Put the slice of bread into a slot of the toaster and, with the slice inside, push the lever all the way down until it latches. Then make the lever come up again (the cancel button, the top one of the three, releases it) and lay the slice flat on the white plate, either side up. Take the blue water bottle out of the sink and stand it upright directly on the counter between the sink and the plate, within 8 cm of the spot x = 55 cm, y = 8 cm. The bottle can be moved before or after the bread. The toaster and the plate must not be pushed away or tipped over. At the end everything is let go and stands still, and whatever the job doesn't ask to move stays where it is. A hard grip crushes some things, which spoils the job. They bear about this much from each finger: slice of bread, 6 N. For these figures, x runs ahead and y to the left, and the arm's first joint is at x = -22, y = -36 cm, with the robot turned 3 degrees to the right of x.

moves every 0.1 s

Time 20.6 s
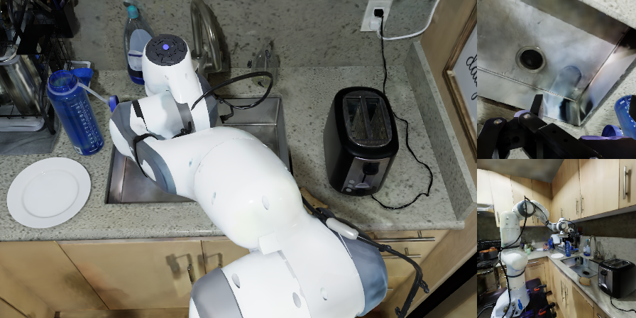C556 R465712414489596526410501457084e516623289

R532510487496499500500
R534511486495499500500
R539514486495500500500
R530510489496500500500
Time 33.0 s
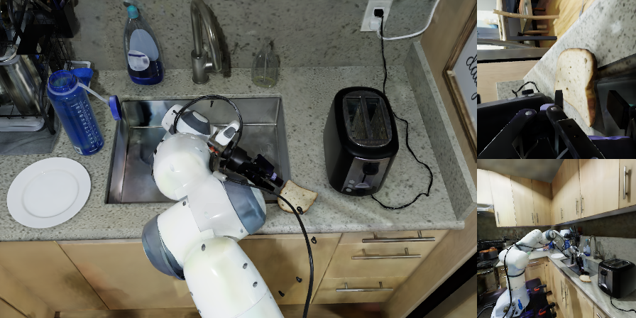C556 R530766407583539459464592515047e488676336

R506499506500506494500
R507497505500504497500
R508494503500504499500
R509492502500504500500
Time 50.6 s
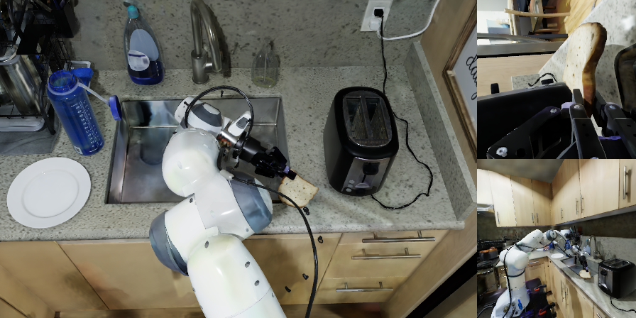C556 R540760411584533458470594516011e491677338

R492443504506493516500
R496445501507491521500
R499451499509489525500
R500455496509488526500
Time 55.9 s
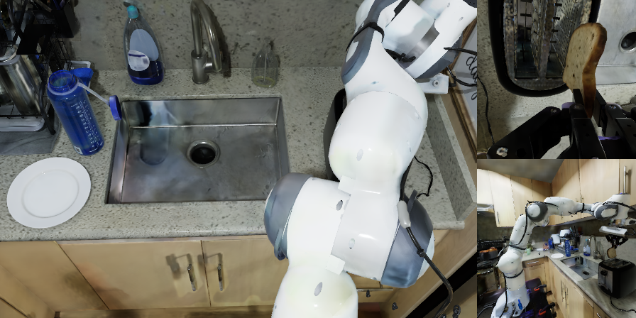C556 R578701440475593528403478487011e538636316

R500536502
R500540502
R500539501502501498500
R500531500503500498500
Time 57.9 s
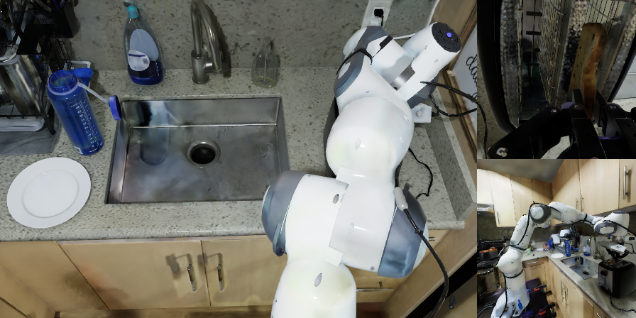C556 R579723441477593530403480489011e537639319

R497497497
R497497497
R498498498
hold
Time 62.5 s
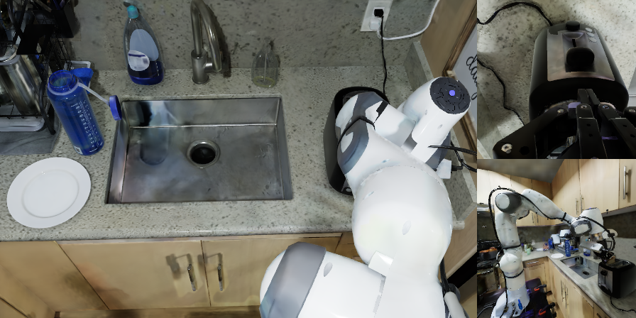C556 R586718404498594535400498500000e535621281

R493502483503500498500
R494502484504500498500
R494501486503500498500
R494500488503500498500
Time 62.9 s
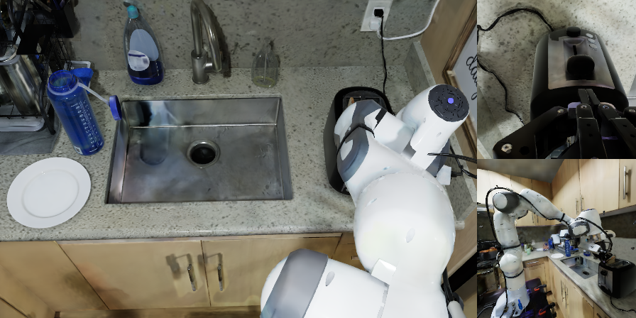C556 R586719401499594535400499501000e535621279

R494499491503500498500
R494498492503499498500
R494498493503499499500
R494498493503499499500
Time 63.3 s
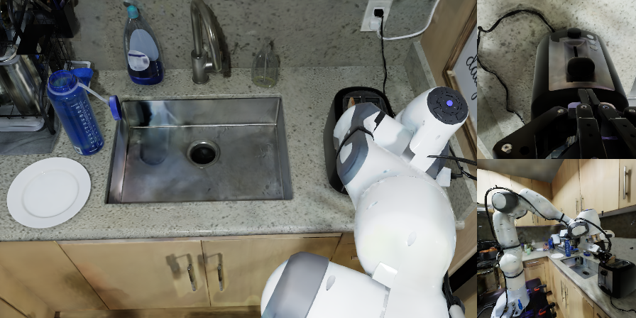C556 R586719401500593536400499501000e535621278

R494498494
R495499495
R496499497
hold
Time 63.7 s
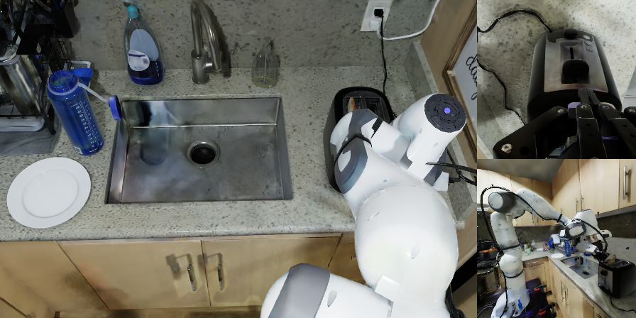C556 R584719399500593538400500501000e535620275

hold
R502501501
R502501502
R502501502
R502501502
R502501502
R502501502
R502501502
R502501502
R502501502
R502501502
R502500502
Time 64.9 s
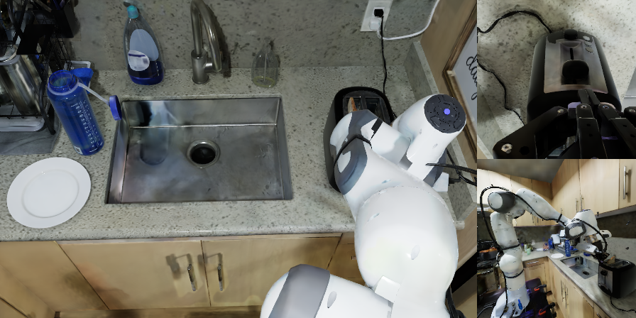C556 R584719399500593538400500500000e534620274

hold
hold
hold
hold
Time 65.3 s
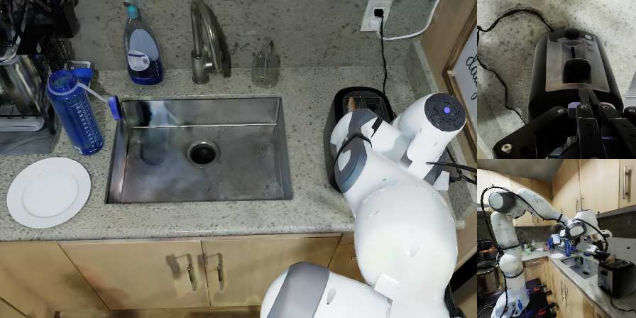C556 R584719399500593538400500500000e535620276

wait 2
R499515500
R500530501
R500534502
R500542502
R500544503
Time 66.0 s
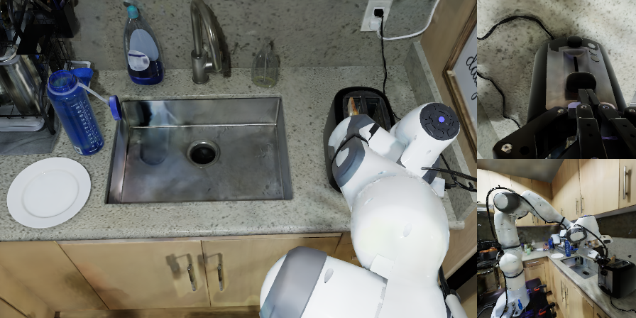C556 R585728399500593536400500500000e535621281

R498544502
R497544502
R497541502
R497537502
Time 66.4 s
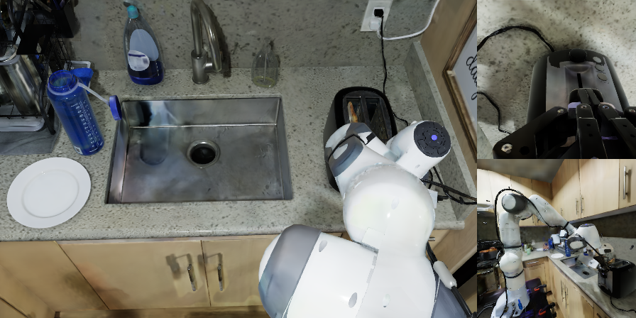C556 R585740400499593537400499500000e535623288

R496532502
R496529502
R496525502
R496522502
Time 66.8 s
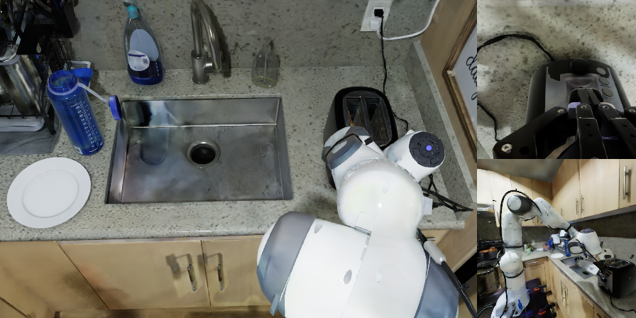C556 R585746400499593537400499500000e534624293

R496519502
R496514502
R496513502
R496513502
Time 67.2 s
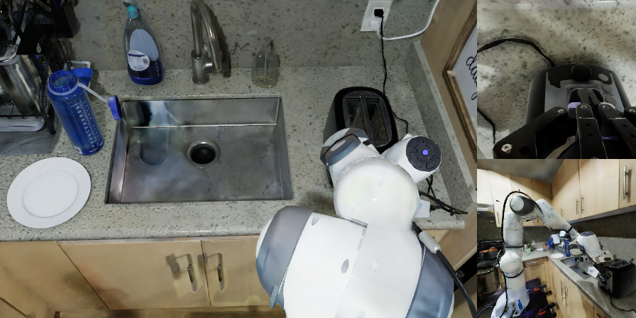C556 R585750400499593537400499499000e534625296

R496514502
R496515502
R497513502
R497510501
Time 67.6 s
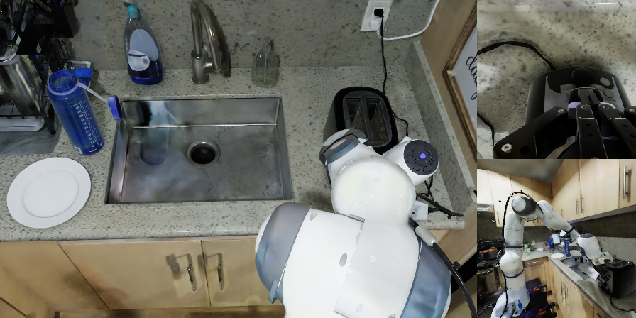C556 R585752400500593537400500500000e534626298

R497508501
R497508501
R497508501
R497508501
R497508501
R497508501
R495498500
R494488498
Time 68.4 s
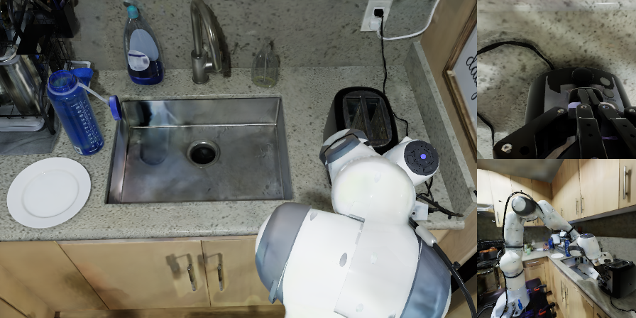C556 R585752400500593537400500499000e534625297

R489486496501507499500
R483485494503512499500
R476489491505518499500
R470494487506521499500
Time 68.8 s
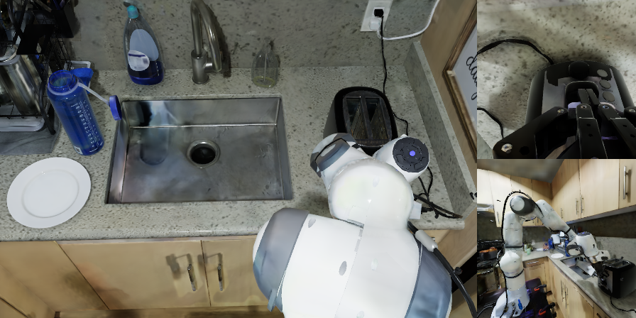C556 R583749401506592539401502510000e533625295

R474496486505517500500
R476500488506517501500
R481502490507517501500
R484502492506516500500
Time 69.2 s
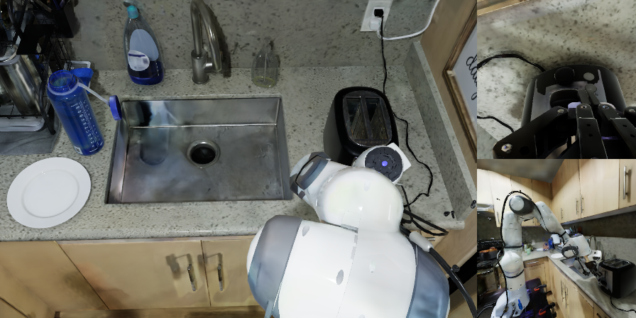C556 R578750399513590541404502526000e532624294

R486504494505513500500
R489505496504512501500
R492506498504511501500
R494507499504510500500
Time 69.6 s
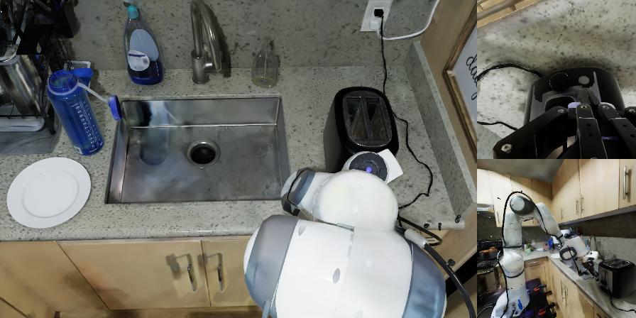C556 R576752399518589542407501536000e531624294

R494509500504510500500
R494509500503509500500
R494507500503506500500
R495504499502504500500
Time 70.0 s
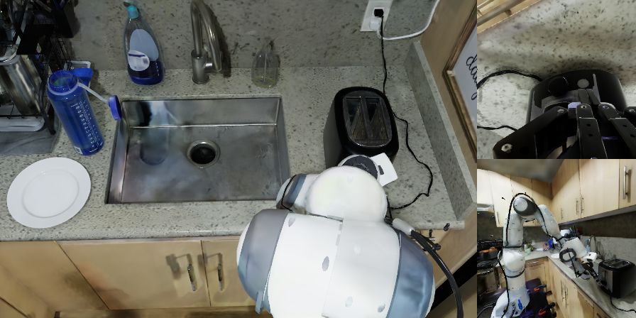C556 R576754399521588543409501542000e529625297

R496502498502503500500
R496500498
R496499498
R495500498
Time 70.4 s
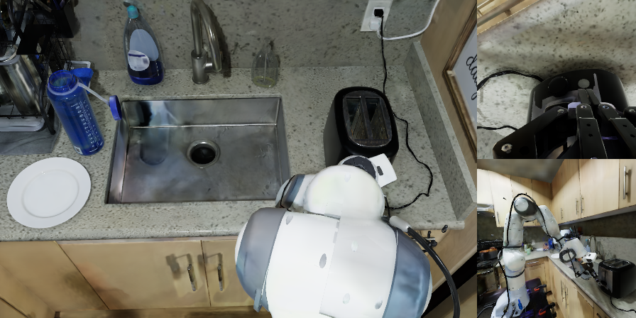C556 R576754400522588543410501544000e529625298

R496500497
R496500497
R498500498
hold
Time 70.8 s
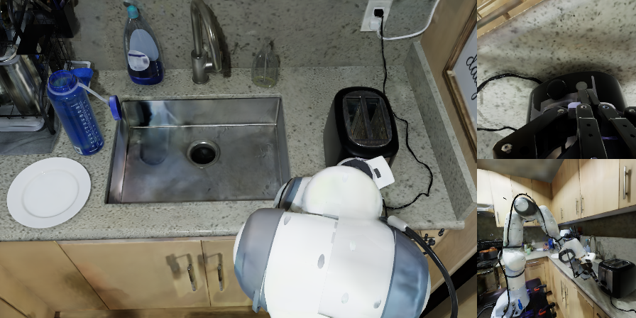C556 R575754399522587543411500545000e528625298

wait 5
R501498503
R502498506
R502498508
R504498511
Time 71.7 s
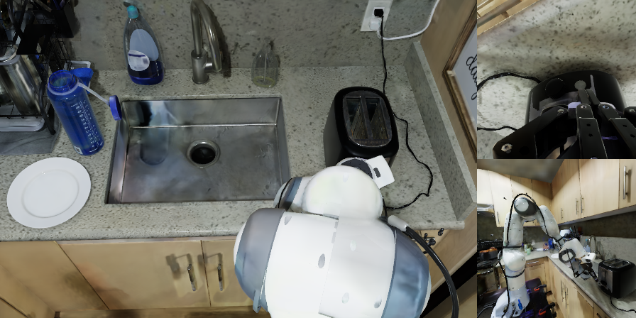C556 R575754400522587544411500545000e528625298

R505498512
R506500512
R505501509
R504504507
